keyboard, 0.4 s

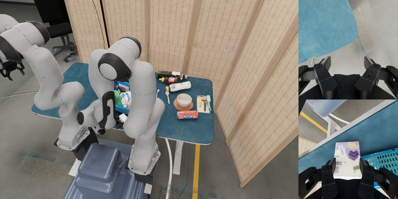R -203 954 747, 49 71 50, -66 -7 75, 47. L -919 743 975, 0 100 0, -61 0 -80, 68. Camera 1022, 0 71 71, 100 0 0

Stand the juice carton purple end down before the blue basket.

R> r3 z29 L> d97 w7 k8 e10 l1
